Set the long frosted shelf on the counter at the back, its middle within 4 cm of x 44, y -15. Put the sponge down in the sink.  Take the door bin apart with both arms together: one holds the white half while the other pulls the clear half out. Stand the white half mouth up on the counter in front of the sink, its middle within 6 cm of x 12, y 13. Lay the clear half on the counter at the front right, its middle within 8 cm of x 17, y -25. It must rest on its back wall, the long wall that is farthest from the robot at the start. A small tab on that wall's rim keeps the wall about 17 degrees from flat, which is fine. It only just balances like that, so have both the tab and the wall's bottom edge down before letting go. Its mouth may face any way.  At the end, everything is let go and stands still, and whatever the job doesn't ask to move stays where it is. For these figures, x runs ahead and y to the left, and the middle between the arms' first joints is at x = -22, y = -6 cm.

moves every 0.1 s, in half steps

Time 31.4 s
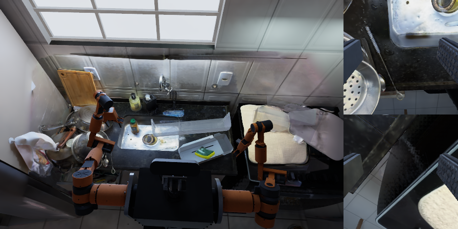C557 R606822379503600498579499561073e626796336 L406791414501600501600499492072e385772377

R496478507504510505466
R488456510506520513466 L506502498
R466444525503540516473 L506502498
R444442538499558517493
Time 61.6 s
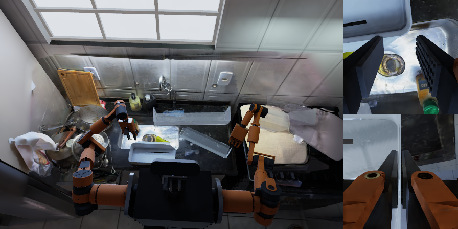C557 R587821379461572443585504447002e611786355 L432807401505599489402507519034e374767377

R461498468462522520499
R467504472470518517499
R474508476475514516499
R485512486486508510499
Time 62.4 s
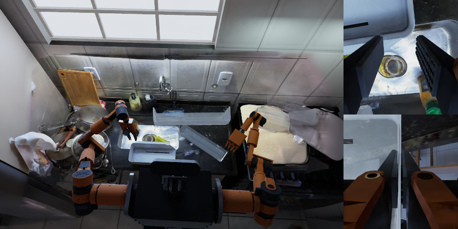C557 R579824373444551435576502436002e610788353 L433808400505599488402508520034e374767377

Re510500499
hold
hold
hold
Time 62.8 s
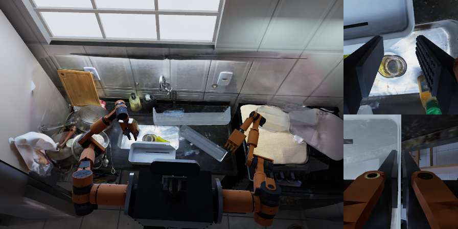C557 R579824373444552435577502436002e611788353 L433808400505599488402508519034e374767377

hold
hold
hold
hold
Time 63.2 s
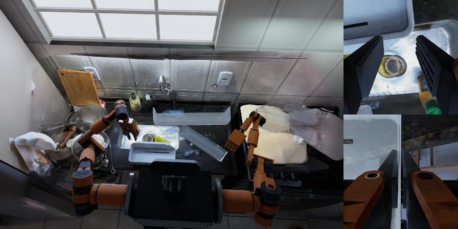C557 R579824373444551435576502436002e611788353 L433807400505599488402508519034e374767377

R500504500499500498509
R500508500
R500510500
R500510500
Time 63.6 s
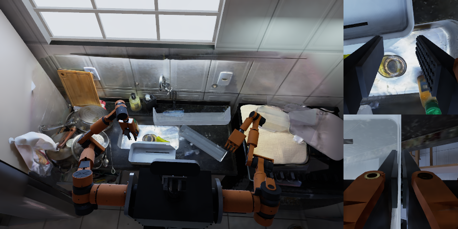C557 R579824373444551434577502436002e611788353 L433807400505599488402508519034e374767377

R501512502
R501514502
R500512500
R500510500
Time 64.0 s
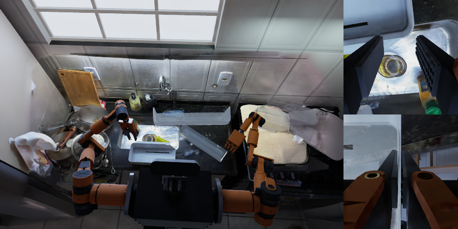C557 R579826373444551435577502436002e611788353 L433807400505599488402508519034e374767377

R500508500
R500504500
hold
hold
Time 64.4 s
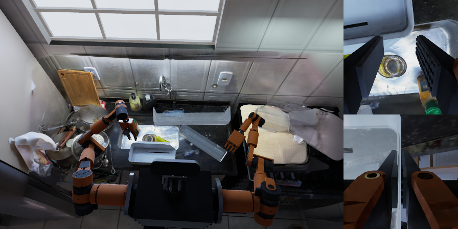C557 R579827373444551435577502436002e611788353 L433807400505599488402508519034e374767377

R500502500500500500529
R500502500500500500529
R500500500500500500522
R500500500500500500505
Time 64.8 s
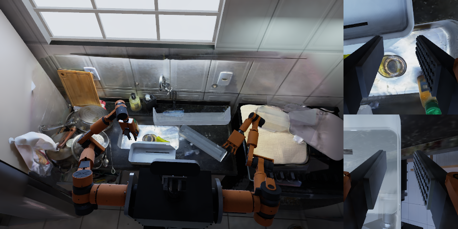C557 R579827373444551435577501436029e611788353 L433807400505599488402508519034e374767377

hold
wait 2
R507492510505500496500
R514486519510500493500
R524478530516500489500
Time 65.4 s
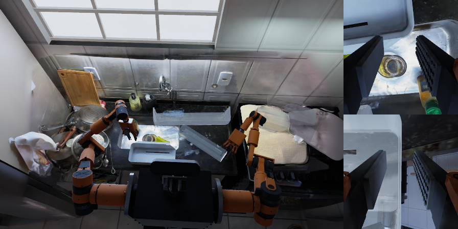C557 R581826376446557438577502436029e612787353 L433807400505599488402508519034e374767377

R528472538519500486500
R528460538522500483500
R527452536522500483500
R521456527519500486500
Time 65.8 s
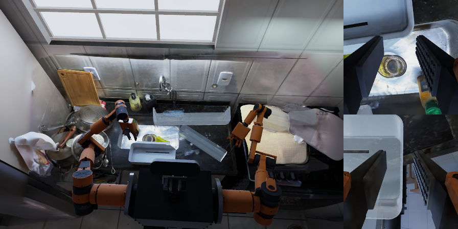C557 R587817383454571447577503436029e613783356 L433807400505599488402508519034e374767377

R514462519514500490500
R507478508507500496500
R501494502
hold
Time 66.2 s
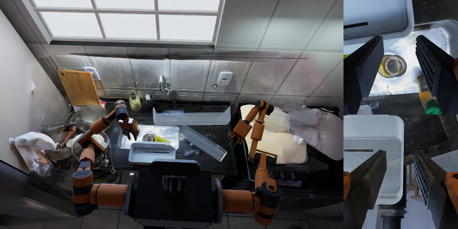C557 R588813385456575451577503436029e614782357 L433807400505599488402508519034e374767377

hold
hold
hold
hold
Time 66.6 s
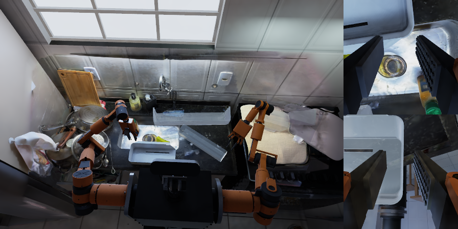C557 R588813385456575451577503436029e614782357 L433807400505599488402508519034e374767377

hold
hold
hold
hold
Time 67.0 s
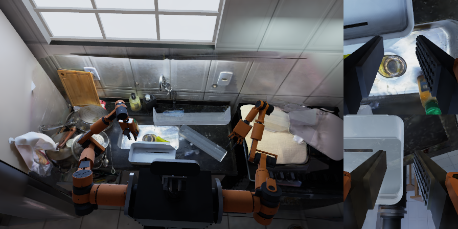C557 R588813385456575451577503436029e614782357 L433807400505599488402508519034e374767377

hold
hold
hold
hold
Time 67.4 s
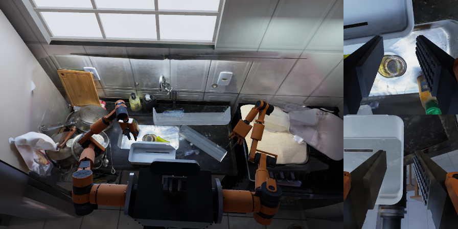C557 R588813385456575451577503436029e614782357 L433807400505599488402508519034e374767377

done
